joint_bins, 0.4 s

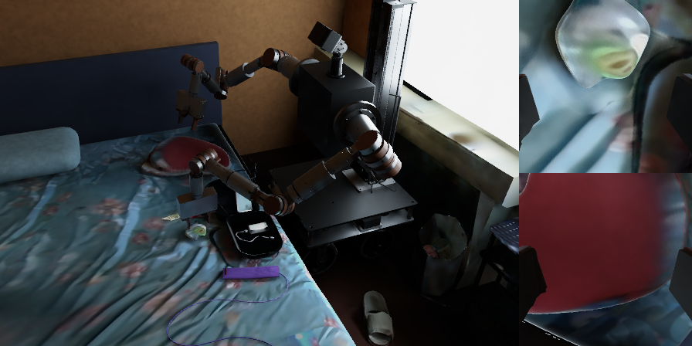R joints -62 43 98 -118 56 126 -7, 467 -455 205, 27 2 -96, 59 -79 15, 72. L joints -141 -93 137 -64 -39 95 28, 563 118 88, 1 -14 -99, -100 -10 0, 72. Camera 821 1538 1290, -28 -78 -56, -94 34 0

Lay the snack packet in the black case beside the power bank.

128 128 128 128 128 128 128 255 138 128 132 135 133 114 128 255
